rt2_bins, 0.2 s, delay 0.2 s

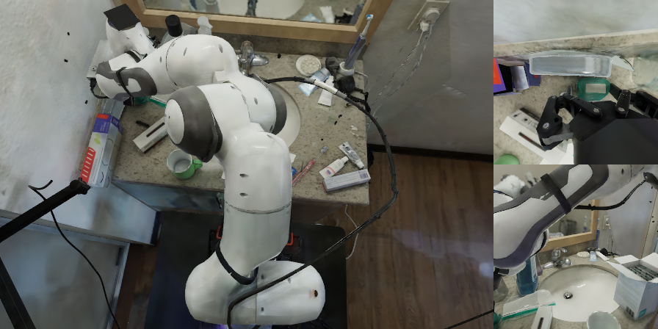R 578 447 22, 0 26 -97, 100 -4 -1, 88. Camera 43 26 909, 33 1 -94, 8 -100 1

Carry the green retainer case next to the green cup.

0 128 128 128 128 128 128 0
